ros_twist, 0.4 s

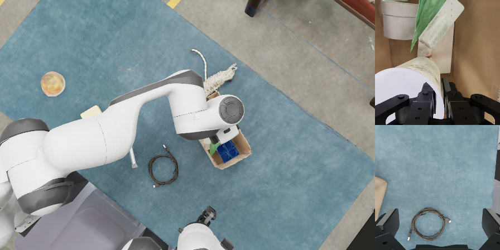R 337 -247 311, 2 1 -100, -100 -2 -2, 85. L 607 -63 134, -8 16 -98, -94 32 12, 7. Camera 489 -91 1307, 5 4 -100, 64 -77 0

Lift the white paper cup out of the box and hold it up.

right_twist: {linear: {x: 0.000, y: 0.000, z: 0.000}, angular: {x: 0.00, y: 0.00, z: 0.00}}
right_gripper: {position: 0.085}
left_twist: {linear: {x: -0.018, y: -0.006, z: 0.205}, angular: {x: 0.00, y: 0.00, z: 0.00}}
left_gripper: {position: 0.007}
